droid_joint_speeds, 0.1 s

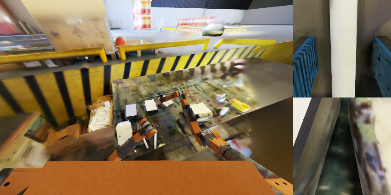R joints 141 -91 -104 -66 18 80 -10, 669 -130 93, 55 27 -79, 43 -90 0, 88. L joints -97 -115 149 -98 14 121 -79, 333 33 13, 10 4 -99, 42 -91 1, 37. Torso joints 137. Base. Camera 59 -1 703, 74 1 -67, 0 -100 -2

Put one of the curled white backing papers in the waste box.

[0.00, 0.00, 0.00, 0.00, 0.00, 0.00, 0.00, 0.00, 0.00, 0.00, 0.00, -0.01, 0.00, 0.01, 0.00, 0.60, 0.000, 0.000, 0.000, 0.00]
